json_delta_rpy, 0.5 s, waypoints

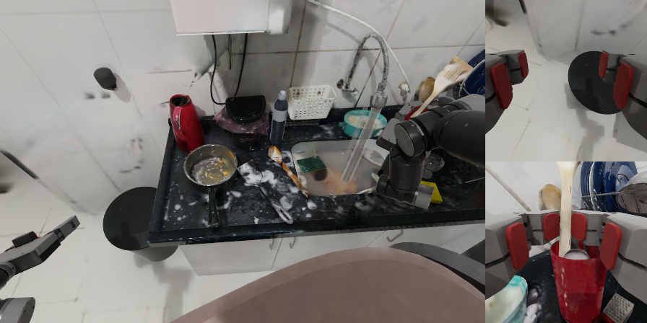R 433 -913 170, 46 -89 6, -88 -46 -10, 15. L 615 425 -45, 74 3 -67, 3 -100 0, 106. Base. Head -24 52. Camera 71 -30 707, 57 -25 -78, -41 -91 0

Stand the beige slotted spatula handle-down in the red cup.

{"right": {"position": {"x": 0.1, "y": 0.2, "z": -1.7}, "rotation": {"roll": 0.5, "pitch": -0.1, "yaw": -0.1}, "grip": 0.47}, "left": {"position": {"x": 0.0, "y": 0.1, "z": 0.0}, "rotation": {"roll": -0.1, "pitch": 0.4, "yaw": 0.1}}, "head": {"pan": 0.2, "tilt": -0.1}}
